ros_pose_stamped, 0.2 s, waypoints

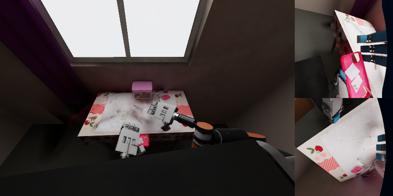R 448 -167 74, 10 -47 -88, -97 -24 2, 141, tips -103 -34 149, -165 -202 126, -133 -217 126, -104 -235 124. L 352 67 46, 14 36 -92, 95 21 23, 63, tips -101 51 143, -116 141 143, -85 152 141, -46 146 129. Base. Head -8 49. Camera 128 -9 706, 65 -9 -75, -13 -99 0
right_pose: {position: {x: 0.4482, y: -0.1674, z: 0.0743}, orientation: {x: 0.764, y: -0.596, z: 0.190, w: 0.160}}
right_gripper: {position: 0.1406}
right_thumb: {thumb_x: -0.1031, thumb_y: -0.0339, thumb_z: 0.1494}
right_index: {index_x: -0.1650, index_y: -0.2018, index_z: 0.1257}
right_middle: {middle_x: -0.1332, middle_y: -0.2168, middle_z: 0.1263}
right_ring: {ring_x: -0.1039, ring_y: -0.2347, ring_z: 0.1242}
left_pose: {position: {x: 0.3519, y: 0.0667, z: 0.0460}, orientation: {x: -0.599, y: -0.775, z: -0.192, w: 0.056}}
left_gripper: {position: 0.0629}
left_thumb: {thumb_x: -0.1014, thumb_y: 0.0507, thumb_z: 0.1431}
left_index: {index_x: -0.1155, index_y: 0.1413, index_z: 0.1433}
left_middle: {middle_x: -0.0849, middle_y: 0.1521, middle_z: 0.1409}
left_ring: {ring_x: -0.0459, ring_y: 0.1461, ring_z: 0.1292}
base: {forward: 0.0000, left: 0.0000, turn_left: 0.000}
head: {pan: -0.144, tilt: 0.849}

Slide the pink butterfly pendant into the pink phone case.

right_pose: {position: {x: 0.4489, y: -0.1681, z: 0.0716}, orientation: {x: 0.764, y: -0.596, z: 0.190, w: 0.159}}
right_gripper: {position: 0.1415}
right_thumb: {thumb_x: -0.1034, thumb_y: -0.0343, thumb_z: 0.1493}
right_middle: {middle_x: -0.1334, middle_y: -0.2171, middle_z: 0.1261}
right_ring: {ring_x: -0.1041, ring_y: -0.2349, ring_z: 0.1240}
left_pose: {position: {x: 0.3541, y: 0.0659, z: 0.0402}, orientation: {x: -0.598, y: -0.776, z: -0.192, w: 0.056}}
left_gripper: {position: 0.0602}
left_index: {index_x: -0.1157, index_y: 0.1415, index_z: 0.1433}
left_middle: {middle_x: -0.0854, middle_y: 0.1529, middle_z: 0.1410}
left_ring: {ring_x: -0.0456, ring_y: 0.1454, ring_z: 0.1289}
